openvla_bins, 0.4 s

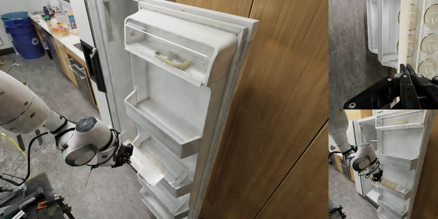R -170 246 899, 26 58 77, 68 -68 28, 2. Camera 974, 0 -77 -64

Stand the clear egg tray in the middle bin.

152 125 155 139 135 119 0
